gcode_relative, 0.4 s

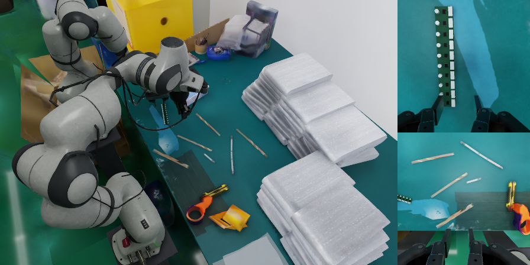R 321 -89 371, 5 0 -100, -2 -100 0, 29. L 363 313 35, 0 0 -100, -94 34 0, 48. Camera 28 -723 1190, 30 51 -81, 86 -51 0

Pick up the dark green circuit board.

T1 G91 G1 X0.0 Y0.0 Z0.0 A0.0 B0.0 C0.0 S29.1
T2 G91 G1 X12.5 Y-17.3 Z-2.2 A0.0 B-0.2 C0.4 S48.9
